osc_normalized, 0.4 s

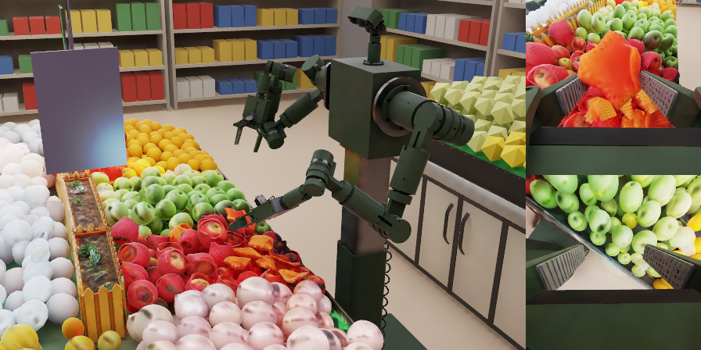R 317 -429 266, 30 3 -95, 59 -79 16, 85. L 541 224 245, 32 -75 -58, -93 -37 -4, 73. Camera 1026 1742 984, -32 -88 -34, -94 34 0

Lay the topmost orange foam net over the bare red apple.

[0.000, 0.000, 0.000, 0.000, 0.000, 0.000, -1.00, 0.079, -0.079, 0.008, 0.013, 0.000, 0.044, -0.47]
